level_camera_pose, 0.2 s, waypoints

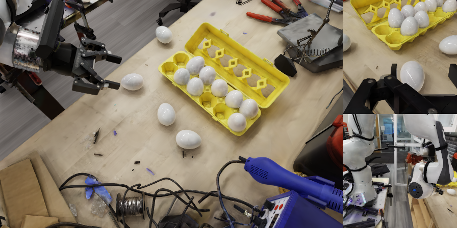R -130 477 357, 89 46 4, 5 -1 -100, 76. Camera 554, 0 89 45, 100 -1 0
R467619339589546504505499400076

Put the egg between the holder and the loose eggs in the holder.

R466620341589545505506500400076
